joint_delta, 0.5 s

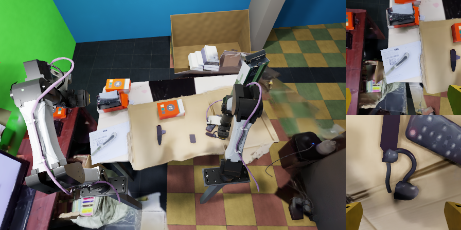R joints -13 121 50 -19 1 -85, 287 -348 90, 0 -1 -100, 95 -30 0, 77. L joints 13 76 98 -84 5 11, 269 330 511, 48 3 -88, 2 -100 -2, 93. Camera -195 -36 1136, 50 -3 -86, -9 -100 -2

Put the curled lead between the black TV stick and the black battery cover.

R499501502487495501501
